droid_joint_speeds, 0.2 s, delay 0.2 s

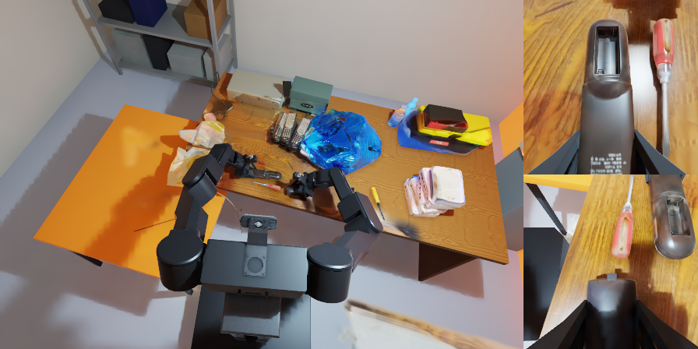R joints -44 30 48 -57 -21 71 16, 468 -145 34, 1 69 -73, 100 -1 1, 43. L joints 61 -6 -58 17 -14 -68 26, 552 50 13, -2 -71 -70, -100 4 -1, 44. Camera -194 -16 1285, 50 2 -86, 8 -100 2

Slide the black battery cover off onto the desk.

[-0.03, 0.02, 0.18, 0.03, 0.09, -0.08, -0.21, 1.00, 0.00, 0.00, 0.00, 0.00, 0.00, 0.00, 0.00, 1.00]
